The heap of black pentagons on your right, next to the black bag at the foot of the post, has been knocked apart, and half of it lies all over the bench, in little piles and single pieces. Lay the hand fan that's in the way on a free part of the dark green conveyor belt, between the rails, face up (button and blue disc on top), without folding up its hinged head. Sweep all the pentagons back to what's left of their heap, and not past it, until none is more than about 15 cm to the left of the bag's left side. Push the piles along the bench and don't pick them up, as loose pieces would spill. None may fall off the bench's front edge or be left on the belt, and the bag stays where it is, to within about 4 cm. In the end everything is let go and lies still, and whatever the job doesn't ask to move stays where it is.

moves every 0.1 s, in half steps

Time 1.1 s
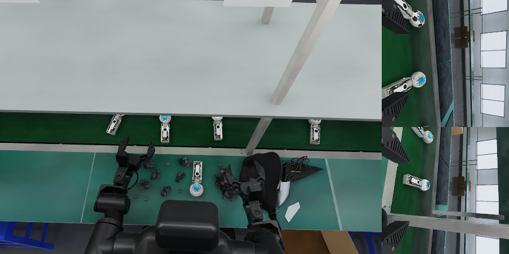C565 R556766335487525596599500513108e567742185 L441774367517529594598501481108e421762222

L514504493488512503472
L529506488474524506472
L541494485472528508476e432494558
L551492483474526508488e438494568
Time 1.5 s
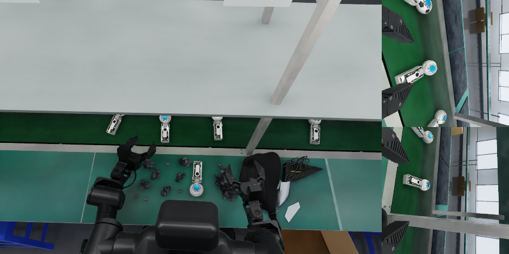C565 R556766335487525596599500513108e567742185 L448777363530547583594499466081e413762229

L564500474475524512500
L578502467475522512500
L588502460475518512500
L588502458477514514500
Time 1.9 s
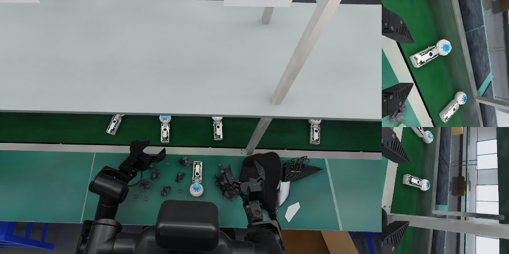C565 R556766335487525596599500513108e567742185 L460780356535564569590499456080e410763242

L593500454477510514500
L593502452477506514500
L582514441469498520500e493476617
L597514422461494523500e502472622
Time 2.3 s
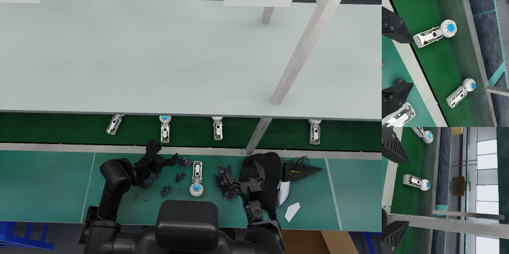C565 R556766335487525596599500513108e567742185 L476782349533573559588499452080e412761257

L608512405455488525500e475448640
L611516389448480527500e433396683
L602534369438470534500e423334731
L569570357429462545500e458294751
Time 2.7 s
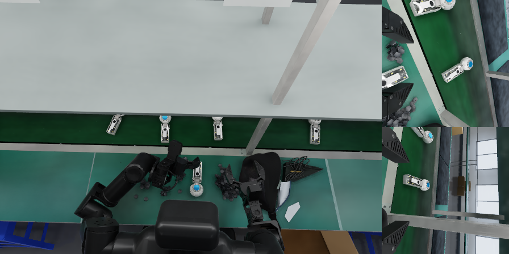C565 R556766335487525596599500513108e567742185 L503774340536578551588489454080e408752278

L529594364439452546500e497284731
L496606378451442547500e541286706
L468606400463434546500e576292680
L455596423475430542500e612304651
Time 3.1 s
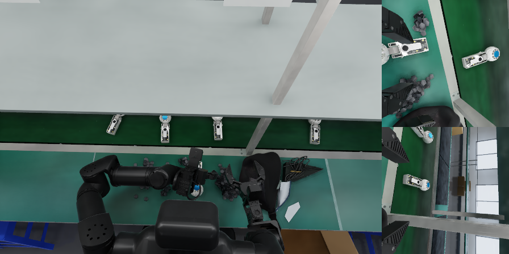C565 R556766335487525596599500513108e567742185 L517779323524590536595486471080e412732302

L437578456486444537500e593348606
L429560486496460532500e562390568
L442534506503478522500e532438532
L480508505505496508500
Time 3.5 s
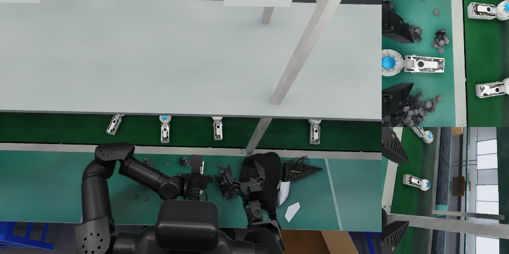C565 R556766335487525596599500513108e567742185 L509788319503593536600500492080e422715314

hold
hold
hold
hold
